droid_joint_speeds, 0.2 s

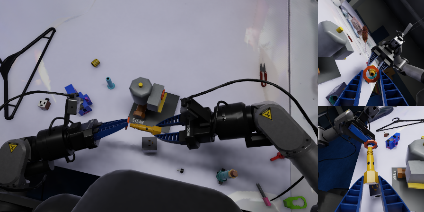R joints -43 -57 37 -108 60 -61 39, 287 14 168, -20 89 -42, 96 10 -24, 29. L joints 22 24 15 -128 -65 -64 -68, 279 118 189, 48 -88 3, -49 -24 84, 33. Camera 127 -17 776, 36 8 -93, 22 -98 0

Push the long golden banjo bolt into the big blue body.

[0.00, 0.00, 0.00, 0.00, 0.00, 0.00, 0.00, 1.00, 0.03, -0.05, -0.08, -0.05, -0.07, 0.04, 0.01, 1.00]
